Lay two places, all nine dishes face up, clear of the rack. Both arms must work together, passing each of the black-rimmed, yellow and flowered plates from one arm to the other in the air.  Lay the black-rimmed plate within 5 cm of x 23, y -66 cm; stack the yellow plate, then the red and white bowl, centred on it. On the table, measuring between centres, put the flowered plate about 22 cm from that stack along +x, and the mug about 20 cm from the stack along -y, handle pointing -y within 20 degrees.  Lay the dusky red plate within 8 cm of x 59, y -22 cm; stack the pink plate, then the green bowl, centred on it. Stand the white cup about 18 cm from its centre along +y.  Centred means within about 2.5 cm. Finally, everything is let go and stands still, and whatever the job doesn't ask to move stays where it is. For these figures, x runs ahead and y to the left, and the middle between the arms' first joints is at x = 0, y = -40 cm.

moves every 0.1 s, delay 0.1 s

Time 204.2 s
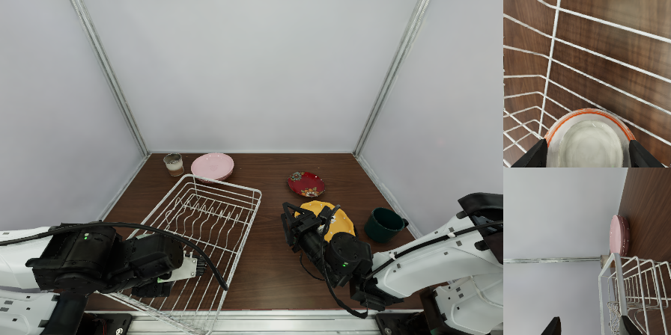C538 R521602336453500589498600499044 L450622305513589544500544410062

L506502500
L505502500
L505502500
L505502500498501499460
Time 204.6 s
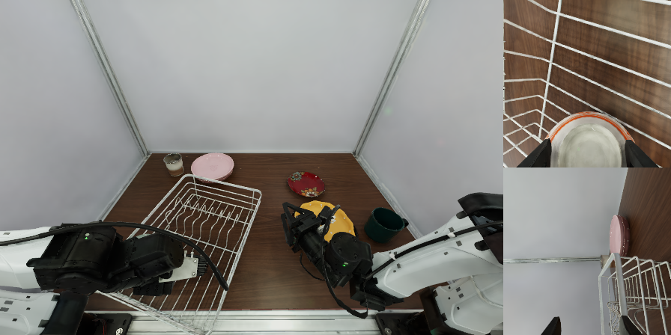C538 R521602336453500589498600499044 L450622305514589543500544410058

L504502499499501500460
L502501500499500500460
L501501500499499500460
L501501500499499500460
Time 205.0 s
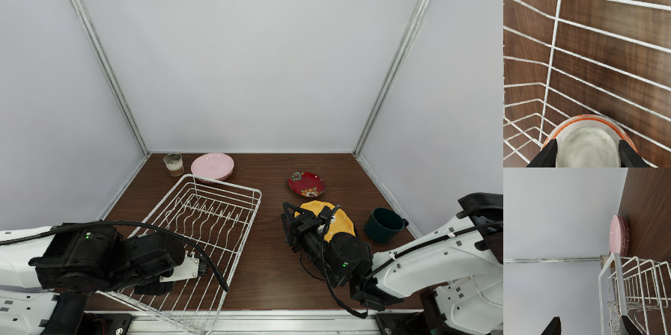C538 R521602336453500589498600499044 L451622305515589543498543410048

L502496500
L502491499
R500501500 L504483499
L505475498
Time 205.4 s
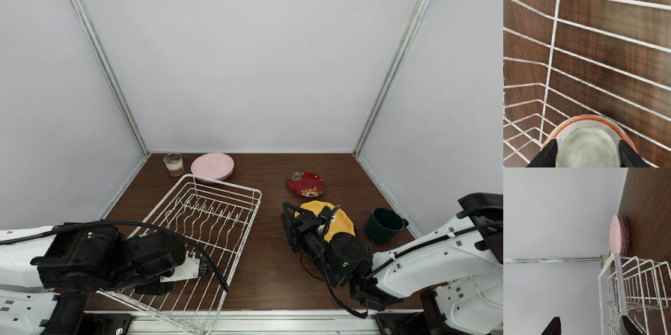C538 R521602336453500589498600499044 L451622305514590542497543410048

L508461498
L510450499501498498490
R500501500 L508455498
L506455498500497499490
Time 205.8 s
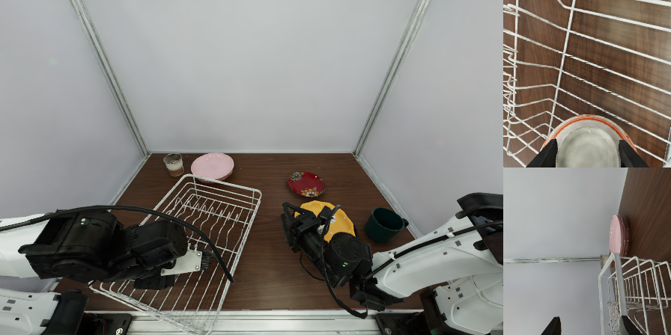C538 R521602336453500589498600499044 L455614305516590541499541409048

L502455498499496500490
L501461499499496500490
L504463502495491497490
L503469503490486496490
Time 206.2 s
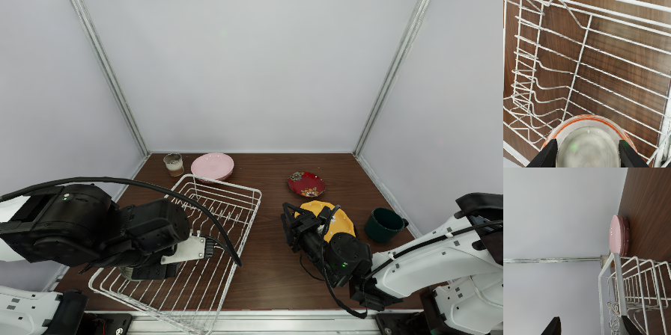C538 R520602336453500589498600499044 L458603305516590539502540408048

L505474506486481495490
L507478509485479492490
L508483508485479491490
L508485507484479491490
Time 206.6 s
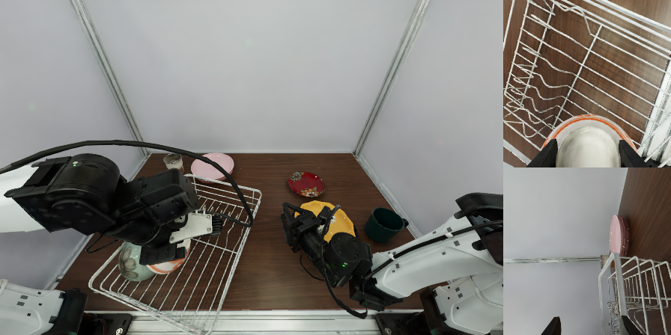C538 R520602336453500589498600499044 L461597308514595529522525406048

L511484507484479490490
L513483508484479489490
L513483509484479488490
L514483510484479488490
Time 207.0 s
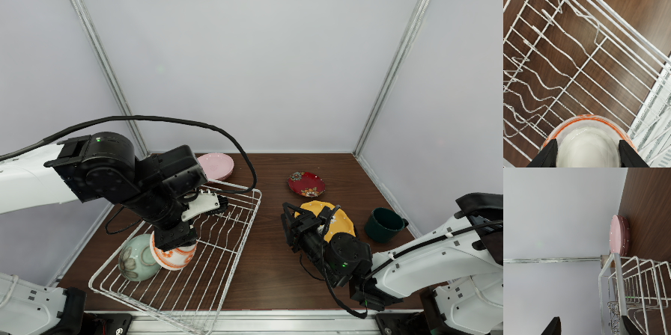C538 R520602336453500589498600499044 L465595312517597517543508410048

L515483511484479488490
L517483511484479488490
L518483512484479487490
L518482512484479487490
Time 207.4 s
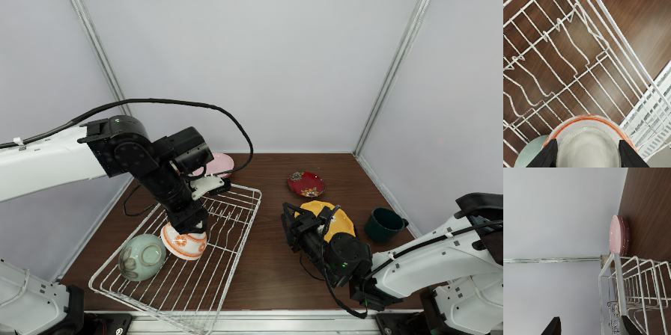C538 R520602336453500589498600499044 L470594318524597508561491421048

L519482514484479486490
L520481514484479486490
L522482515483480485490
L524481517483480485490
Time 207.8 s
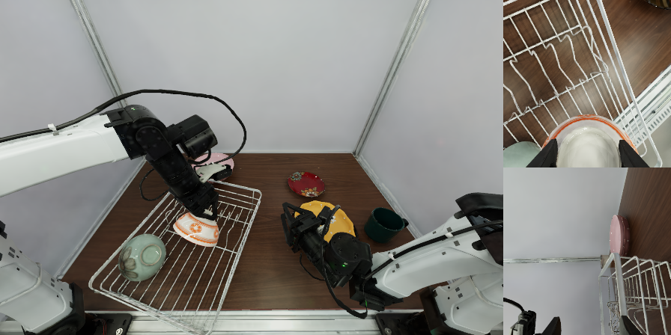C538 R520602336453500589498600499044 L474593324531595501573477436048

L526481518483480484490
L528481519483480484490
L530481520483481483490
L532480521483481482490
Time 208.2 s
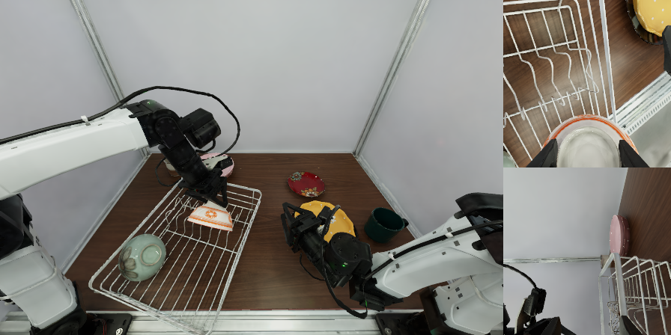C538 R520602336453500589498600499044 L480592332540591493581461457048

L534480523483482481490
L535480523482482481490
L537480523482483481490
L538481523481483480490
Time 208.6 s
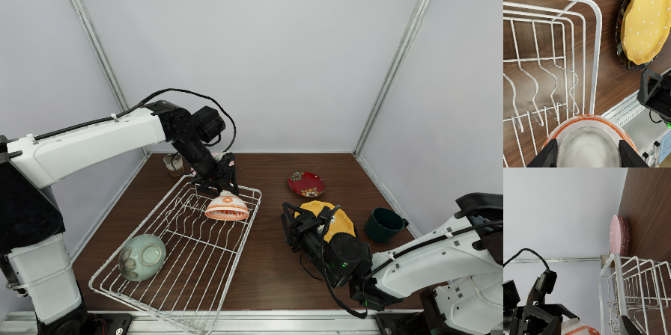C538 R520602336453500589498600499044 L487593340552584488582447481048

L539481522480484480490
L539481521479485480490
L541480522479487480490
L541481520479488480490
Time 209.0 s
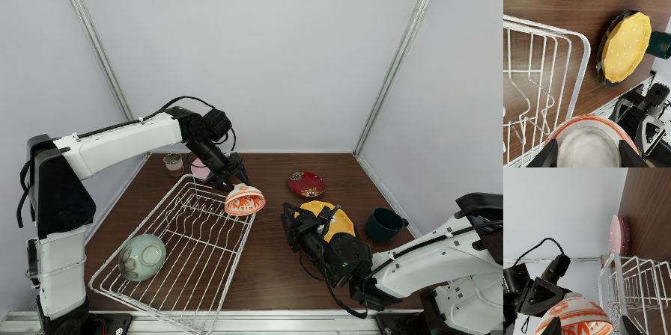C538 R520602336453500589498600499044 L496595349564575483577436506048

L532478512484492483490
L529478509485494484490
L526475507486495484490
L526474509487496484490
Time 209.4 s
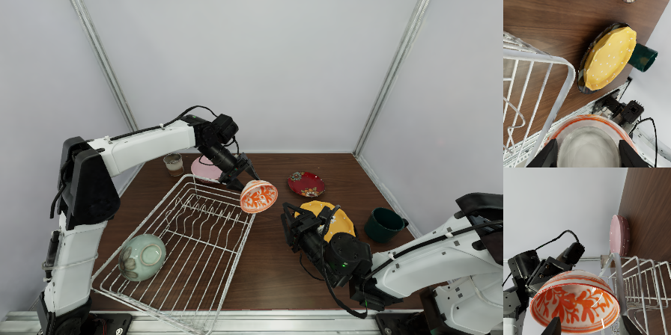C538 R520602336453500589498600499044 L504598354572566479570433526048

L521476506490497486490
L519477504491498487490
L517475502492499488490
L517475501492500488490
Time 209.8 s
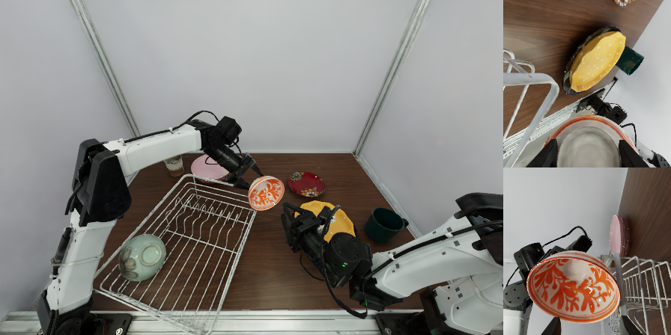C538 R520602336453500589498600499044 L508599357577559476564432537048

L516477502493501489490
L515478502493501489490
L514477501493501489490
L512475500494501489490
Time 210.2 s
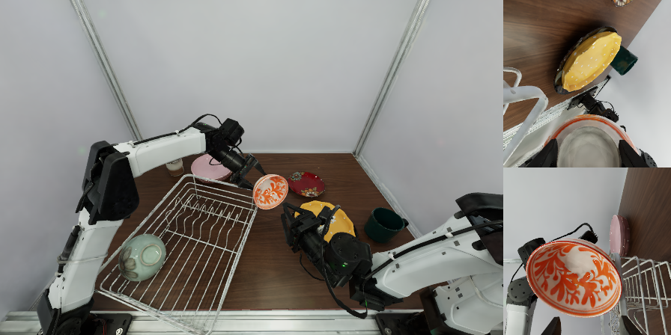C538 R520602336453500589498600499044 L512601359579555474560434544048

L510473499496501490490
L508472498499502490490
L507471498500502491490
L506472497501503491490
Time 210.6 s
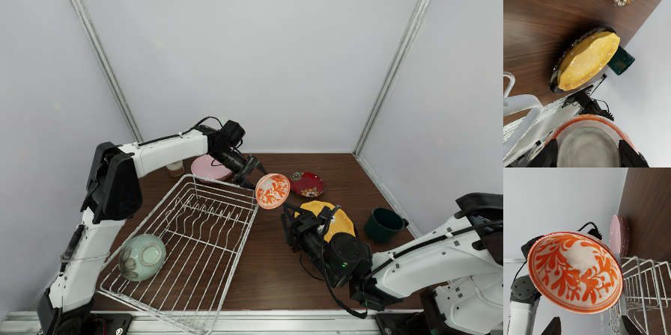C538 R520602336453500589498600499044 L513601360581552473558434547048

L506472497500503491490
L505475497501503492490
L503481497501502494490
L501489497500501497490
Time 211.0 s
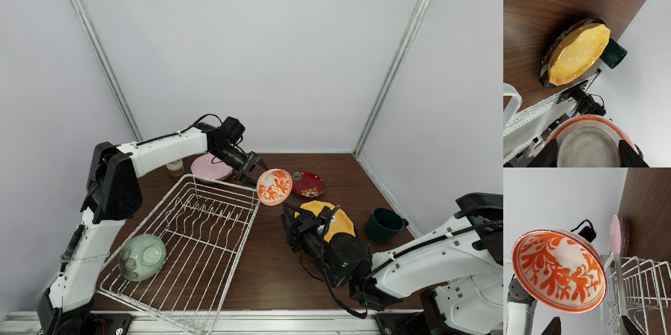C538 R520602336453500589498600499044 L514597359583548472556431546048

L500493498
L499495498
L499495499
L499496499
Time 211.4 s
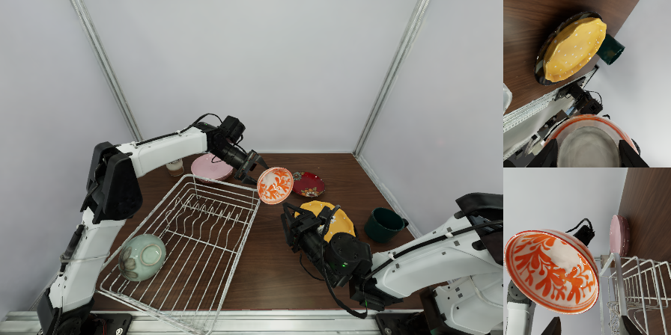C538 R520602336453500589498600499044 L514596359584546471555430547048

L499496499
L499496499
L499496499
L499496499
L499496499
L499497499
hold
L499502500
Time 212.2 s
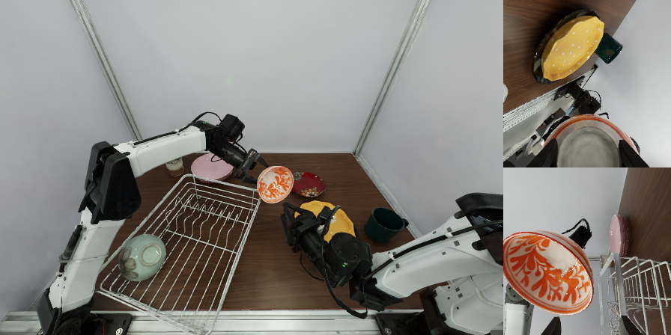C538 R520602336453500589498600499044 L514594359584546471554430546048

L499504501
L500504501
L500504500
R496500509 L500504500
R493500518501499500500 L500504501
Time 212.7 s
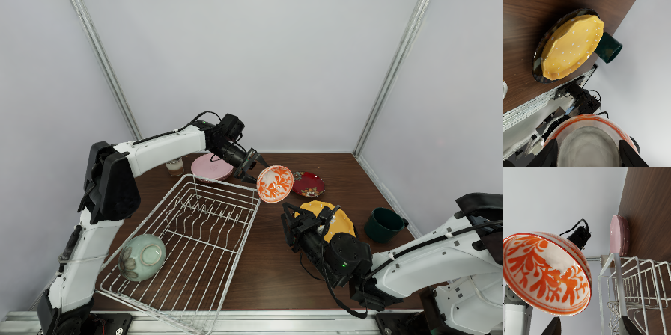C538 R520602336453500589498600499044 L514594359584546471554430546048

R492499516 L500504501
R489494520 L500503501
R486487518503498504500 L500503501
R486486517503498504500 L500503501
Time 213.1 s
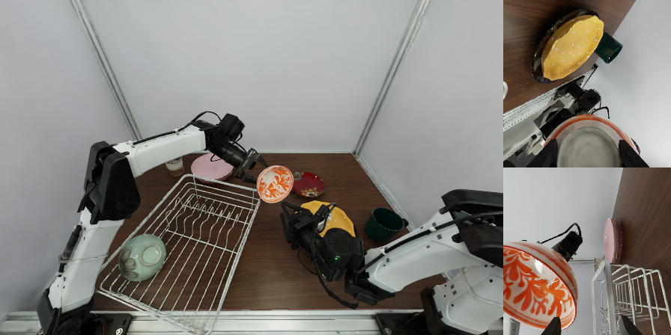C538 R520605340454503589501600497044 L514594359584546471554430546048

R488488517503499503500 L500503501
R489488514503498503500 L500503500
R489488514503499503500 L500503500
R491488512503499503500 L500503500
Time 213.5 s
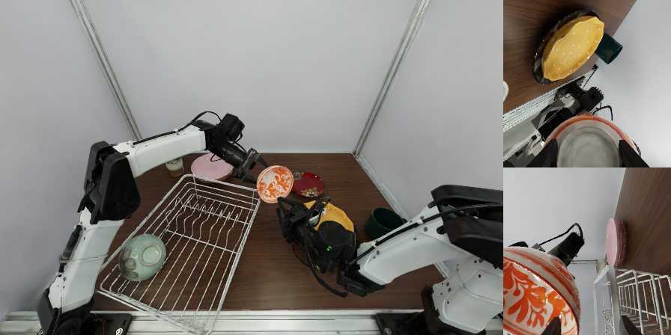C538 R518605344453502588501600498044 L514594359584546471554430546048

R491487511503499504500 L500502500
R491487511503499504500 L500502500
R491487513503499504500 L500502500
R492487511503499504500 L500502500
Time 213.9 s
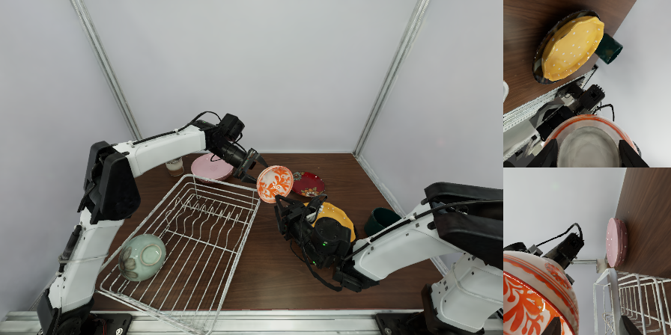C538 R516605346453502588501600498044 L514594359584546471554430546048

R494487508503499503469 L500502500
R495487506503500503469 L500502500
R495486505503500503480 L500502500
R496491505
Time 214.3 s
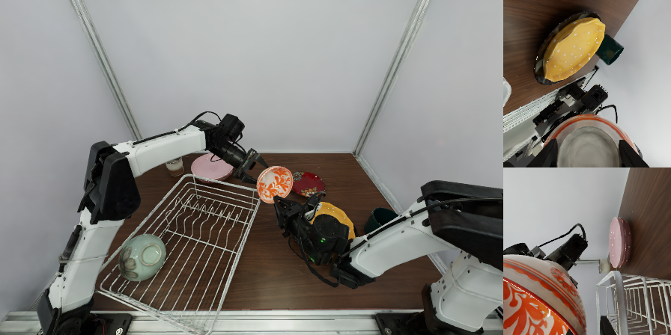C538 R516604347452501588499600499014 L514594359584547472555430546048

R496491504
R497492504
R498494503501500501486
R499497502500500501486
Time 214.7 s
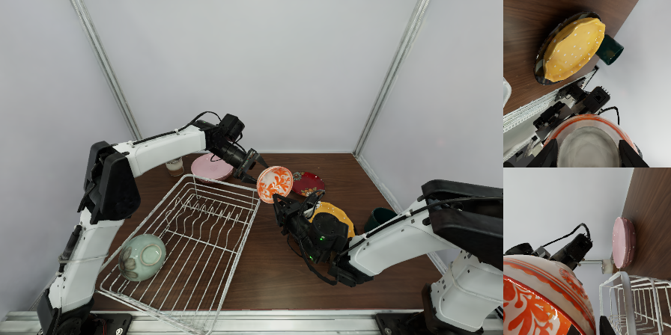C538 R515603348452499588499600500010 L514594359584547472555430546048

R499497501501500501494
R499494500501500504500
R499494500501500504500
R499494500501500504500
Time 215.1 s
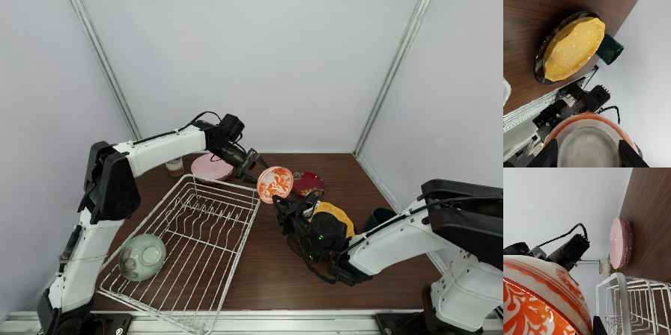C538 R515604349452500588501600500004 L514594359584547472555430546048

R500494500500500504496
R500494500501500503496
R500494500500500503496
R500494500500500503496
R500494500500500503496
R500494500500500503496
R500494500500500503496
R500495500500500503496
R500495500
R500495500
R500495500
R500495500
R500495500
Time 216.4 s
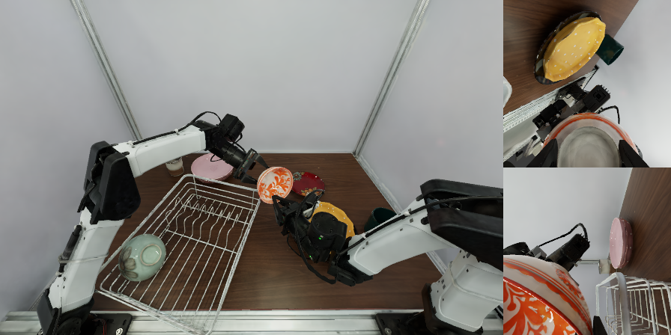C538 R515604349452500588501600500004 L514594359584547472555430546048

R500495500 L501500500500500499527
R500495500 L501500500501500499527
R500495500 L501500500501500499526
R501499499502500497496 L498503501
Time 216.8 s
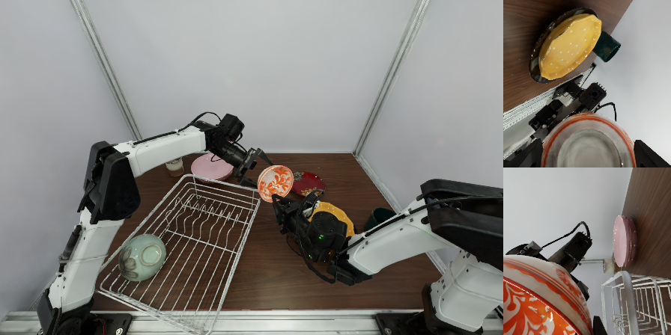C538 R514602349452498588494600499004 L515593359585544471553429546074

R502504499502500494496 L496504501501499504500
R502506499501500494496 L496504501501499504500
R502506499501500494496 L497504500500499504500
R502506499501500495496 L490499504501499503500
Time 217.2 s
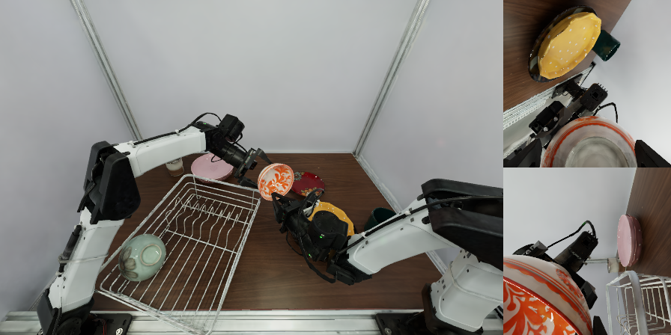C538 R514601349452497588493600500004 L515594359585544470553429547074

R502506499500500495496 L483493508502499502500
R502506499500500496496 L473485514504497501500
R502506499 L465478519505495499500
R502507499 L462472520507492498500
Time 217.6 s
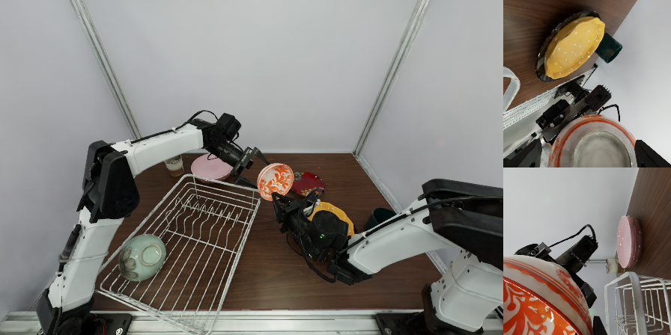C538 R514601349452497588496600502004 L510594361584546471554431548074

R501506500 L462463518510490496500
R500504500 L468463513511491496500
R503504502494499497496 L470461514514489494469
R506505504489498494496 L470465517515487493469
